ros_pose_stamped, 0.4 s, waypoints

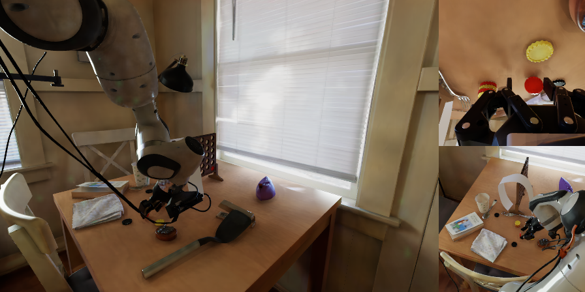R 508 157 21, -14 59 -80, -98 -19 3, 56. Camera 184 -509 429, 69 69 -23, 70 -71 0
pose: {position: {x: 0.5077, y: 0.1566, z: 0.0209}, orientation: {x: -0.727, y: 0.608, z: 0.255, w: 0.192}}
gripper: {position: 0.0560}

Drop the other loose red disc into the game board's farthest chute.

pose: {position: {x: 0.4986, y: 0.1586, z: 0.0396}, orientation: {x: -0.624, y: 0.741, z: 0.199, w: 0.147}}
gripper: {position: 0.0564}
